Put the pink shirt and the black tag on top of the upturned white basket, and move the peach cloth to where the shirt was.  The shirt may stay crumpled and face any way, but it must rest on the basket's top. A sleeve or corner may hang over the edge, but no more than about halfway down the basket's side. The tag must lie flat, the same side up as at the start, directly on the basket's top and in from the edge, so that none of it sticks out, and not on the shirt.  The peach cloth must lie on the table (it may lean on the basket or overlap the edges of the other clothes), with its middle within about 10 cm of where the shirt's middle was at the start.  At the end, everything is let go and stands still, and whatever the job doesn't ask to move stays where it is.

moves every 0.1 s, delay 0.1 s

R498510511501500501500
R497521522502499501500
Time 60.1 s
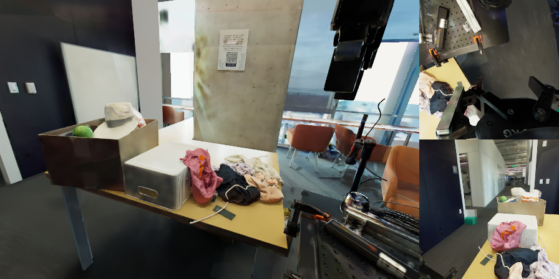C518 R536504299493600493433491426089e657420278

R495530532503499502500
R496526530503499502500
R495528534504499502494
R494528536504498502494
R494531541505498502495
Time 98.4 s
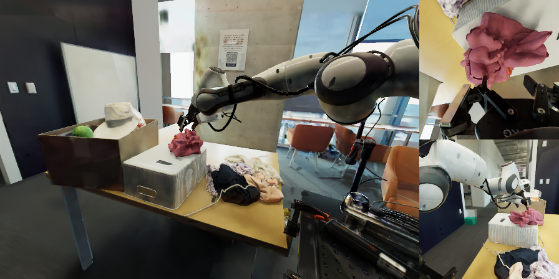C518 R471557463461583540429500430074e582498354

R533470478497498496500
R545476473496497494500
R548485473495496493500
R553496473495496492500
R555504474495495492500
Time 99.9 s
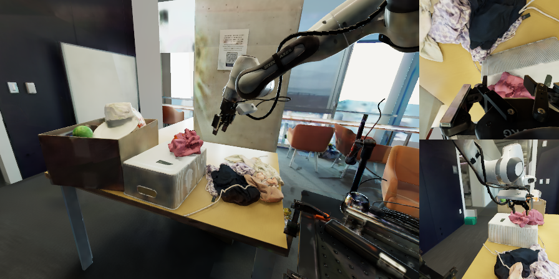C518 R514555446477595521440503420074e612453357

R555502478493495493500
R555502478493495493500
R554503478493495493500
R553505478493495493504
R551507478493494494500
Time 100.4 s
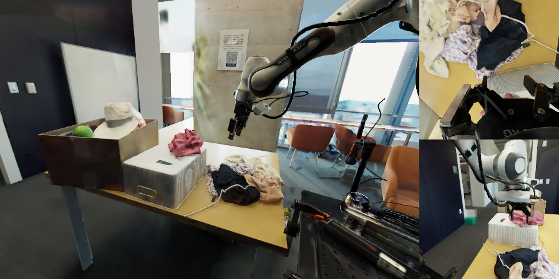C518 R533558440486598513445503417074e618446354

R547508480493495494500
R545513481494496495500
R543517482495497496500
R539519484496498497500
R537524486496499497500
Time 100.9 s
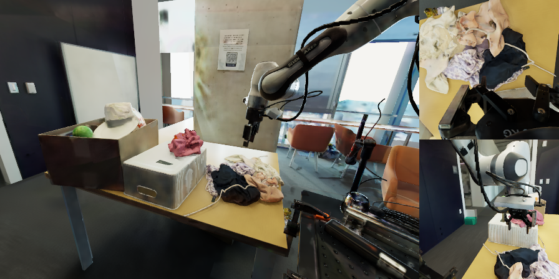C518 R548565433494600505449501414078e623443353

R535527490498499497500
R532528493e500499499
R524521498500499499500
R520519500
R515516502501500500500
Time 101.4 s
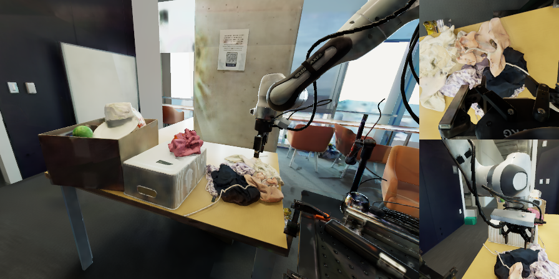C518 R560575428499600500450499413078e625443353

R512516502
R510516503501500500500
R509515504
R507513505
R506512506501499500500
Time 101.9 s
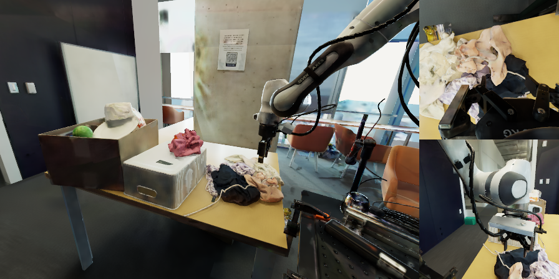C518 R564580426500600499450499414078e626444354

R505511506
R505511506
R505511507
R504509507
R503507508
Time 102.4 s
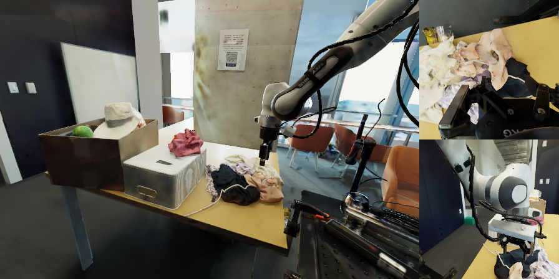C518 R566583425501600498450499413078e626445355

R501504508
R500503508
R500503508
R500503508
R501503507
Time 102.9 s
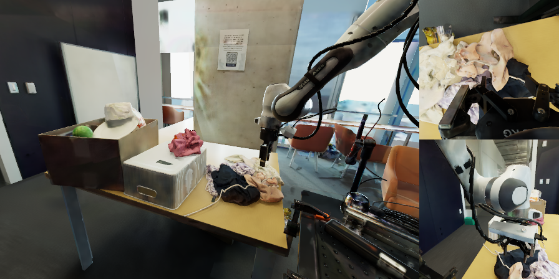C518 R566584426501600499450500413078e626445355

R500502505
R500501503
R499500502
hold
hold
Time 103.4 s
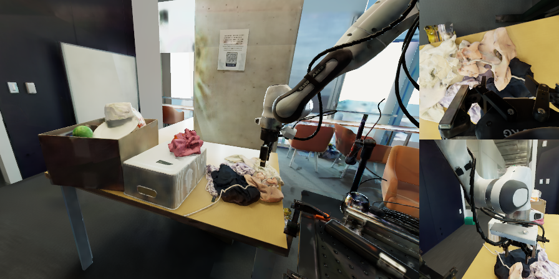C518 R567584427500600500451501413078e626446355

hold
hold
hold
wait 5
R495514500
R489527502
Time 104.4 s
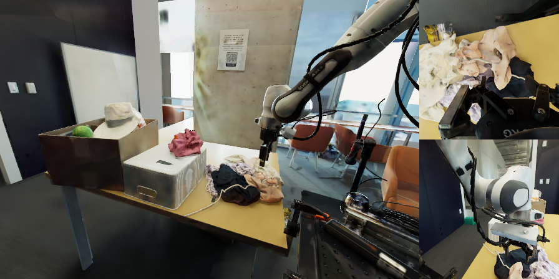C518 R567584428500600500450500413078e625447356

R487534503
R484540506
R485540508
R488535510
R492530510502502499500
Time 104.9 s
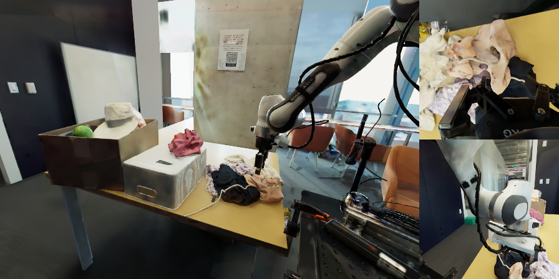C518 R562596427500600498451498413078e621454360

R495525509503502499500
R497520508503502499500
R498513507503502500500
R498511506503501500500
R499509506503501500500
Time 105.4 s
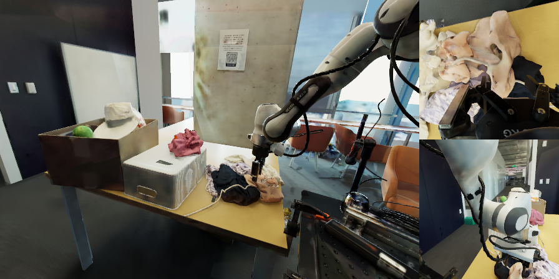C518 R561604428500600497451498413078e619460364

R499509506503501499500
R499510505503501499500
R498511505503501499500
R498510505503501500500
R498507504503501500460
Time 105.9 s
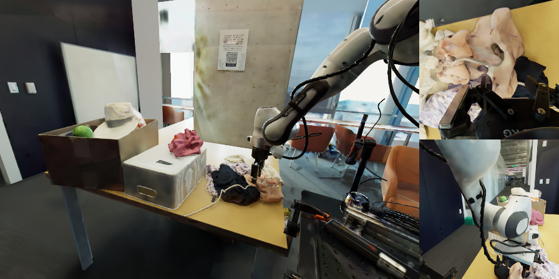C518 R561607428500600497451498413078e618463365

R499504504503501500460
R499502504503501500460
R499502502502501499460
R498503498501501499460
R498504496501501500460
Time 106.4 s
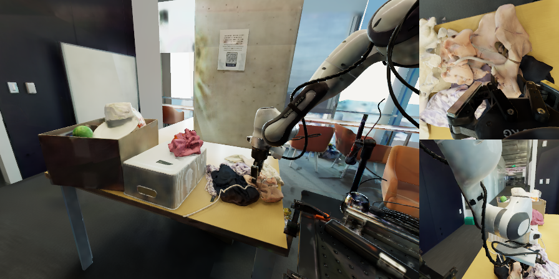C518 R561608430500600499450500413042e618464365

R499504495500501500463
R499504496500501500464
R500504496500500500464
R500503496499500501464
R500503496
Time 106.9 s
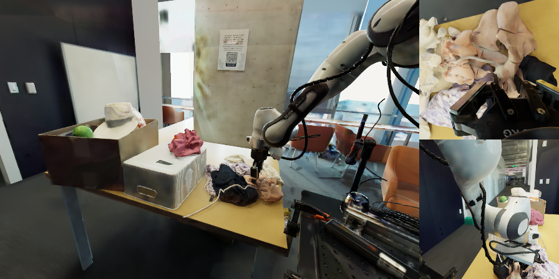C518 R560608430501600500450501414036e618464365

R500502496
R501502497
R501502497
R501501497
R501501497
R501501497
R501501498
R501501498
R501500498
R501500498
R501500498
R501500498
R501500498
R501500498
R501500498
R501500498
R504485496
R507469494
R510454492
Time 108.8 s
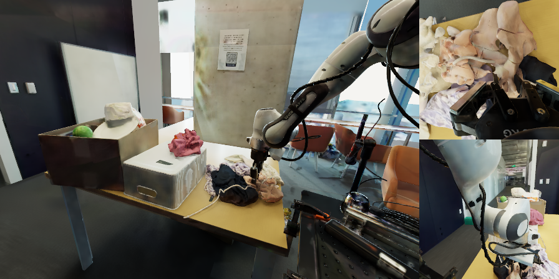C518 R560609430500600500450500414036e618463365

R513440491
R514428493
R515420494
R512414493501499497490
R511431494501499497490
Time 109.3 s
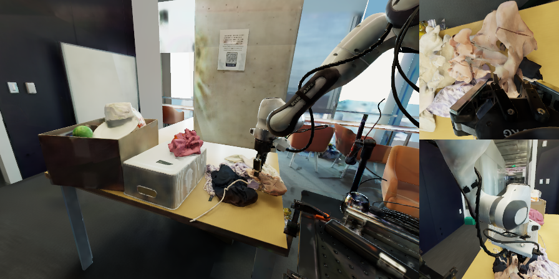C518 R561595427498600499449498414036e623454361

R509430493501498497490
R506426492501498497490
R502417493
R495416492
R489419490502499499490
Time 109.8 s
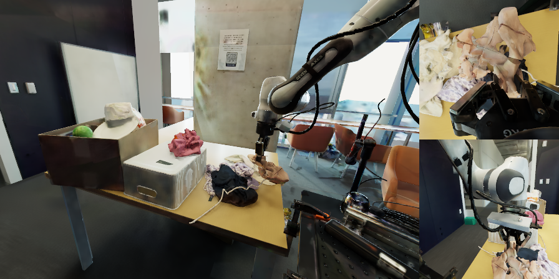C518 R560575425498600499449498414036e625442352

R479436487505499502490
R471452484508499505490e492471462
R474466486508500506490e492477468
R470476486510501507490
R467480488510502507490
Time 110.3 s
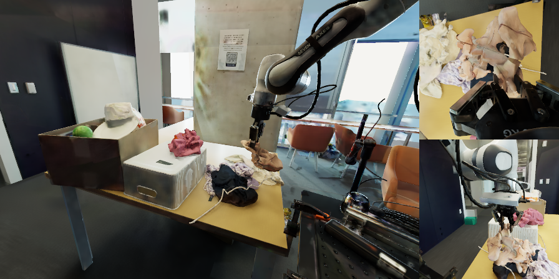C518 R548559420492600503450499414036e623434343

R463482489511502507490
R461482489512502507490
R460481491513502507490
R461481492513502507490
R461481494513502507490
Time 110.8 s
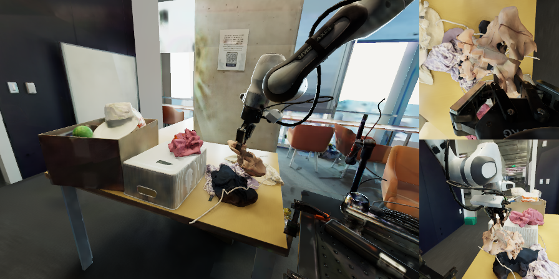C518 R531560412481597513448501414036e618433340

R460482495514502508490
R459483496514502508490
R457487500512502507490
R456491503510502506490
R457494509508501505490
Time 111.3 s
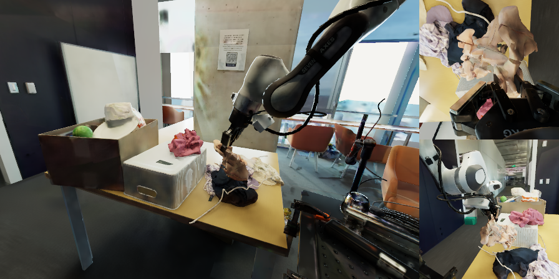C518 R516560406472593524446506416036e611434338

R467492514507501503490
R470494520506501502490
R473494523505501501490
R474493524505500501490
R475493523505500501490
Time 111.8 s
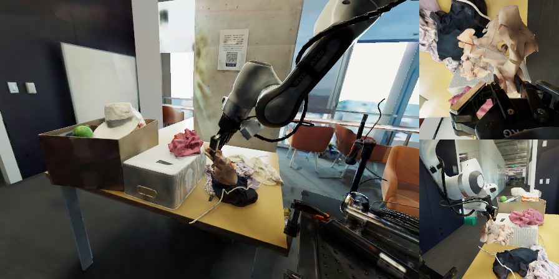C518 R506563405470592527445506417035e603438339

R478492522505500501490
R480490521505500500468
R482488520505500500468
R483487519505501500468
R485487519504501500490
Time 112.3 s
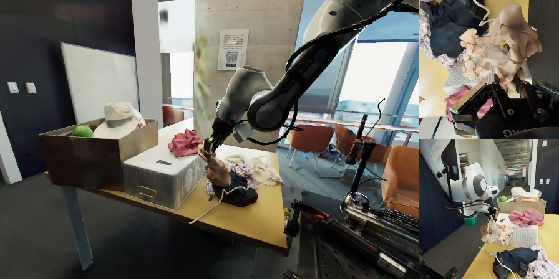C518 R501566407469591527446506416033e600442342

R485487518504501500490
R488486518504500499490
R491485517504501499490
R493484516504500499490
R494483515505500499490
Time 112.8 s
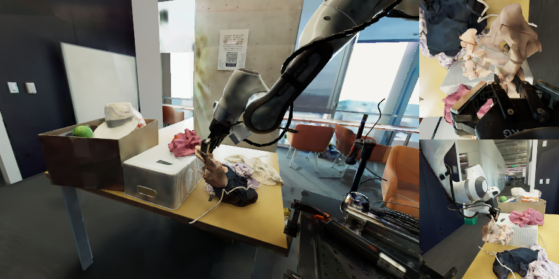C518 R498568408468591527445505416033e598444343

R494482514505500499490
R494482514505500499490
R495483513504501499490
R498487509
R501492504
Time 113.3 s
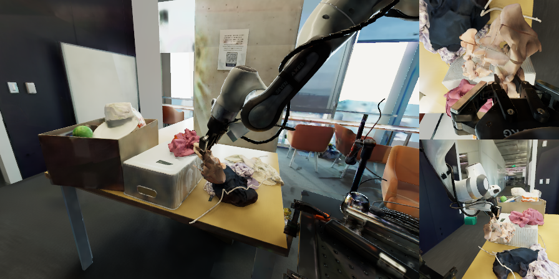C518 R496565411468590529446508417033e598445343

R503496500
R504499498
R504500497
R503500497
R503500497
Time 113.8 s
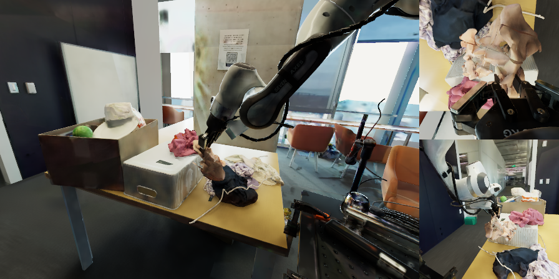C518 R496563412469590531445510417033e597444342

R503500497
R502500497
R502500498
hold
hold
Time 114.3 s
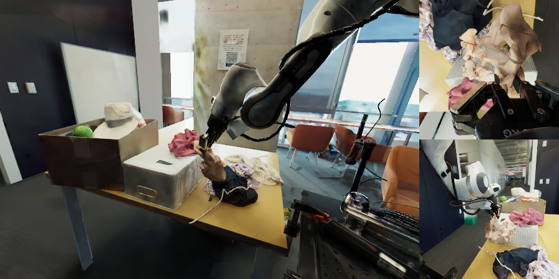C518 R497563411469590531445510417033e598444342

hold
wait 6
R496515503500500502490
R493529505501500503490
R492529505501499503490
R489540505502499503490
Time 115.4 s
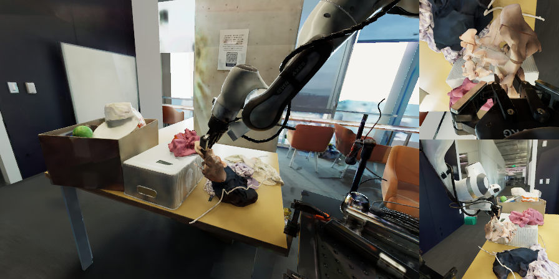C518 R498565412469590531444509417033e597445342

R484545507502499504490
R484535508502499504490
R481539509503498504490
R480542511503498505490
R482534511503499504490
